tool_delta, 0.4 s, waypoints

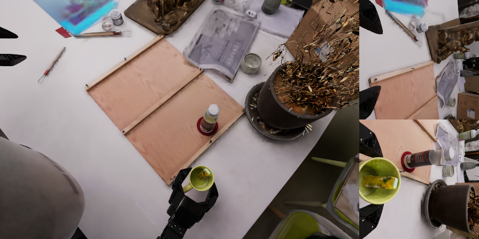R 75 661 38, 45 56 70, 84 0 -54, 78. L -527 544 453, 68 60 42, 51 2 -86, 92. Camera 797, 0 94 33, 100 0 0

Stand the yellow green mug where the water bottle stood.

R446502492492496506482
